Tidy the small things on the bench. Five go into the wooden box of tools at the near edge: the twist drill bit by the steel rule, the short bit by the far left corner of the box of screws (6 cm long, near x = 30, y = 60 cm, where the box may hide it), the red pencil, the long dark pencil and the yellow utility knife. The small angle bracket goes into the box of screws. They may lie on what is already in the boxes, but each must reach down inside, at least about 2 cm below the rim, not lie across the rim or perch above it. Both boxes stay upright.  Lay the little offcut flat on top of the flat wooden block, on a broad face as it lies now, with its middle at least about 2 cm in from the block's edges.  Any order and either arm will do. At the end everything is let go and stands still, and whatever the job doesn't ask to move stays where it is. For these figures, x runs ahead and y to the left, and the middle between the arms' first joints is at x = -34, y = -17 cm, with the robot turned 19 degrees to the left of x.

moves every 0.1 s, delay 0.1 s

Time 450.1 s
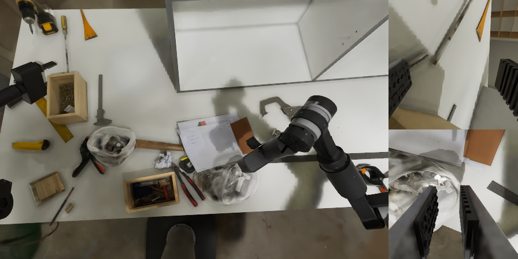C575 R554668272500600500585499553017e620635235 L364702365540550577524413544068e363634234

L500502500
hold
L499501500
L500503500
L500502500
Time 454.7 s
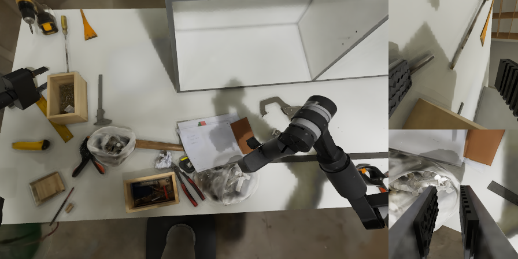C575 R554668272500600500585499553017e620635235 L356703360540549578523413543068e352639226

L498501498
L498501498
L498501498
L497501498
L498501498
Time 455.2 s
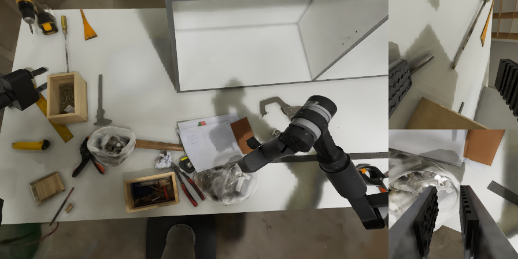C575 R554668272500600500585499553017e620635235 L355703359540549578523413543068e351640225

L498501499
L498501498
L498500498e498504496
L498501498
L498501499
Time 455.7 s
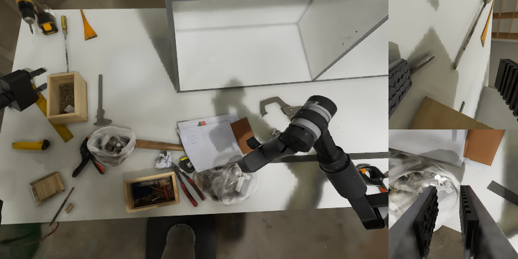C575 R554668272500600500585499553017e620635235 L354703358540549578523413543068e351640224

hold
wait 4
L500500500
L500499500
L500498500
hold
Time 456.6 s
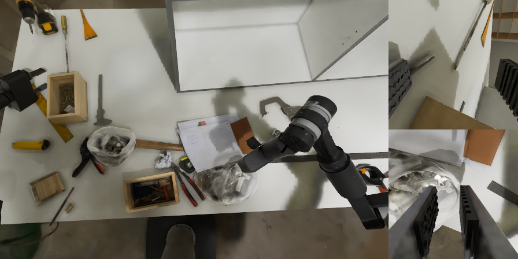C575 R554668272500600500585499553017e620635235 L354703358539549577523413544068e350640224

hold
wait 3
L500492500503503505500
L500484500506507511500
L500476499509512517500
L500469499512514522500
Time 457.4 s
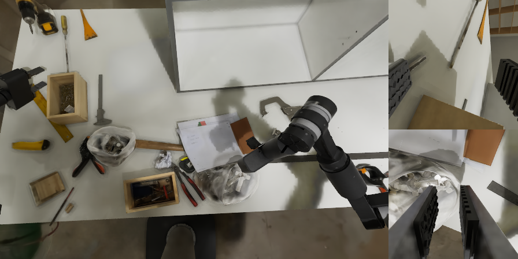C575 R554668272500600500585499553017e620635235 L354698358540550577537414536068e348642221

L498467500512514522500
L499469499511514521500
L498476497510511518486
L497485492508509515486e493505490
L496496488507509514467e495508488
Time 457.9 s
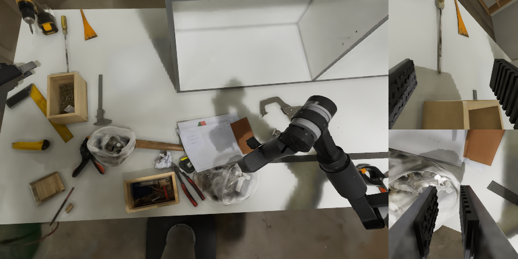C575 R554668272500600500585499553017e620635235 L353683357539549578573432506058e341643216

L497504486507509513470
L498517491508510516487
L498527497509512518500
L500532499510513519500
L500534500511513521500
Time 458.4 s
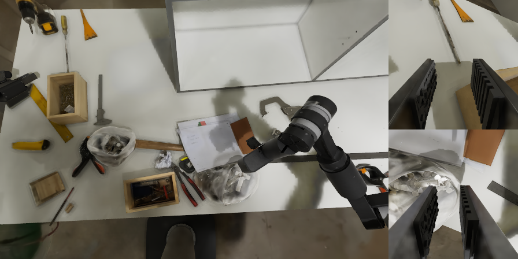C575 R554668272500600500585499553017e620635235 L351691352539550577590461479028e340646212

L501531500510513520500
L501529500510512519500
L501521501507508513500
L502514501504506507500
L501505501502503504500
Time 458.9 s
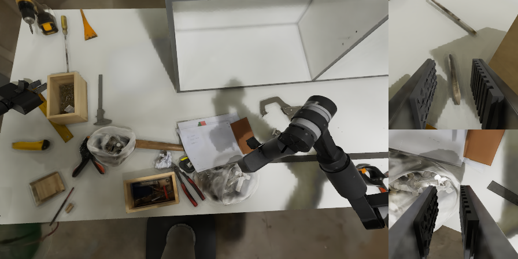C575 R554668272500600500585499553017e620635235 L351706352539550577590498456028e345646215

Le505502501
Le504502501
hold
hold
hold
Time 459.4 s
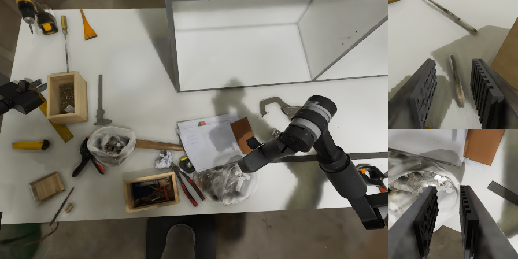C575 R554668272500600500585499553017e620635235 L351706352539550577589500455028e347646217

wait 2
L501501501
L502501502
L502502501
L502501502
L501501502500501500500
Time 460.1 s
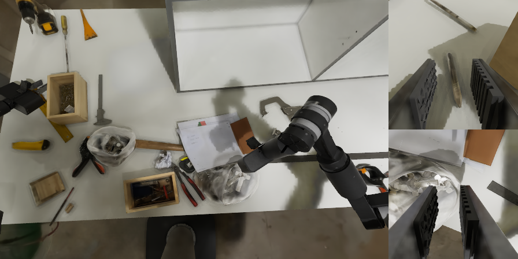C575 R554668272500600500585499553017e620635235 L352707352539550577589500454028e348646217

L501500502
L501500502
L502501501
hold
L502500501
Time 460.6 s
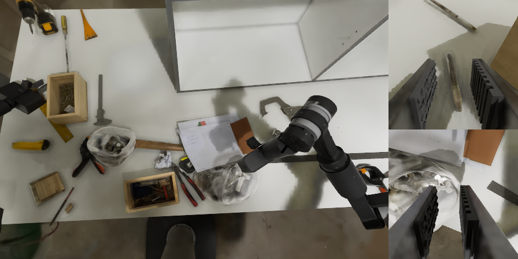C575 R554668272500600500585499553017e620635235 L353708353540550577589500454028e348644219

L502501502
L501501502
L501501502500501499500
L502501501
L501500502
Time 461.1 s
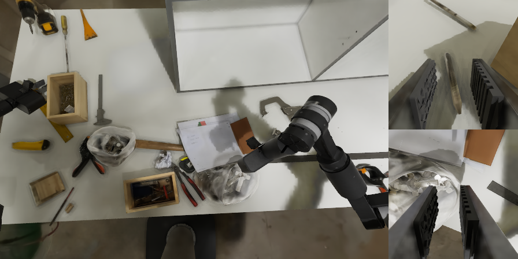C575 R554668272500600500585499553017e620635235 L353709354541550576588500453028e349643221

L501501502
L501501501
L501501501
L500503500
L500502500
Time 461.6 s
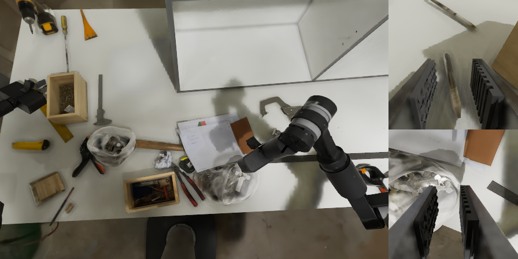C575 R554668272500600500585499553017e620635235 L354710354541550576588500453028e350642223

L500502501
L501502501
L501501501
L500502500
hold
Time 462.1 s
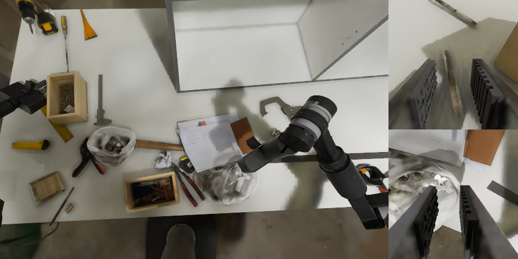C575 R554668272500600500585499553017e620635235 L354711354541550576588500453028e351640224

L500501500
L500502500
L500502500
L501502501
L501503501
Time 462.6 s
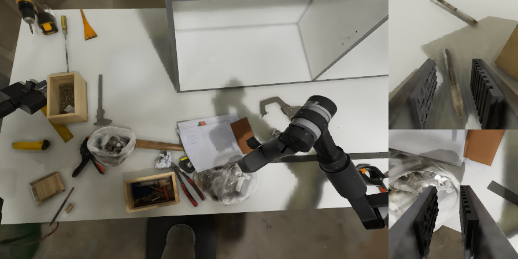C575 R554668272500600500585499553017e620635235 L353711354541550577588499453027e352639225

L500500500
L500500500
L500503498
hold
hold
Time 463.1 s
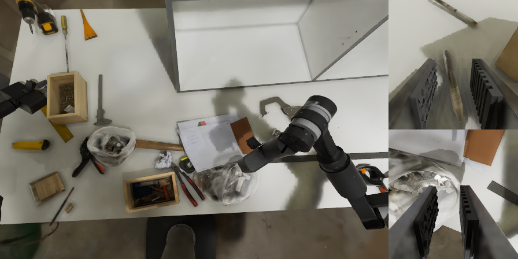C575 R554668272500600500585499553017e620635235 L354711355541549577588500453027e352638226

L500500500500500500473
L500500500500500500473
L501500499500500500490
L501499499500500500494
L500501499500500500494
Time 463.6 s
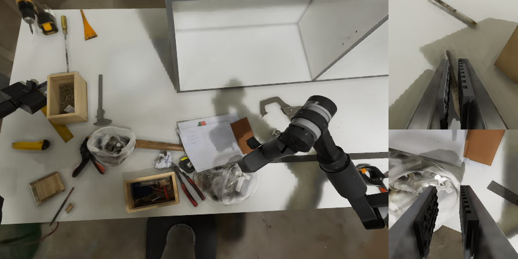C575 R554668272500600500585499553017e620635235 L354711355541549577588499453007e352639225

L499501499500500500494e501496503
L500485500
L500470500e485518476
L499483498
L498498498
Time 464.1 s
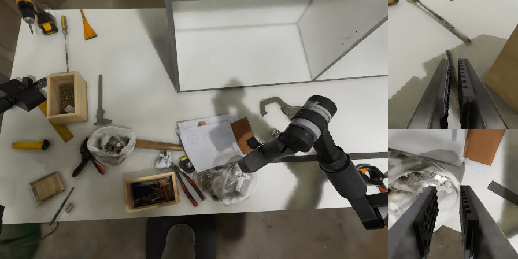C575 R554668272500600500585499553017e620635235 L355704355541549577588498453007e349644220

hold
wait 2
L500488499
L500475500
L502461496
L506447493
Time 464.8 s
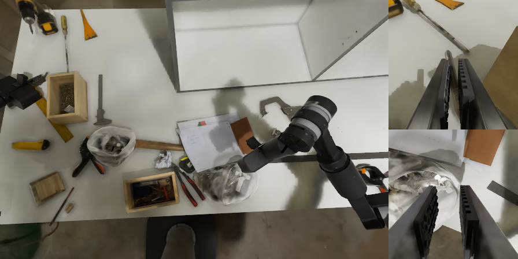C575 R554668272500600500585499553017e620635235 L355696355541549577589498454007e346645216

L519452480497505505494
L531459470494508509494e486504484
L539475463493510511494e494507487
L545489460493511510494
L548498457492511510494
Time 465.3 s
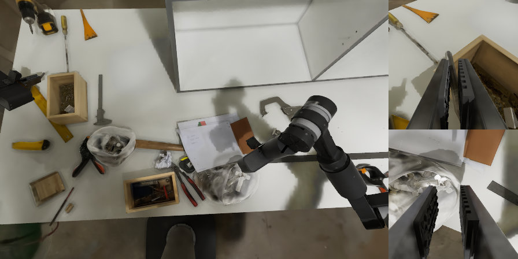C575 R554668272500600500585499553017e620635235 L370676341543562566583503444007e338647208

L548500457492510510494
L549500458492510510494
L549499458492511510494e513506506
L549499458492511509494e518506509
L552498459492510508495
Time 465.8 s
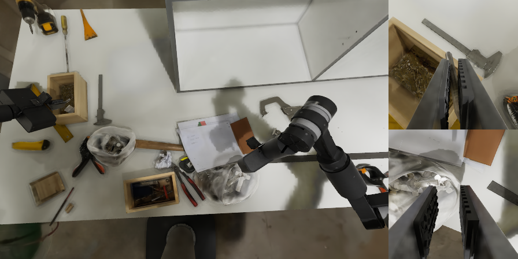C575 R554668272500600500585499553017e620635235 L395677317539580545569507428006e340649208

L551498459492511509495
L551497459493511509495
L550497459495511507495e526507512
L551498459497513504495e528511507
L552498458498513502495
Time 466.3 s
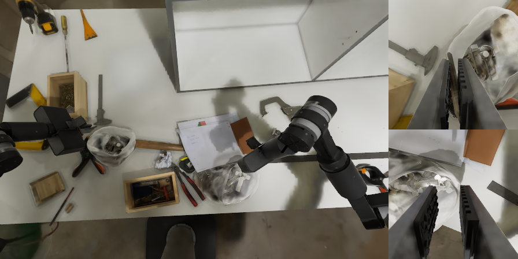C575 R554668272500600500585499553017e620635235 L424677293533591525550506413006e352651216

L551499458498512503495
L551500457498513503495
L551499457498513502495
L550499457498512503495
L551498458498513503495e542506507
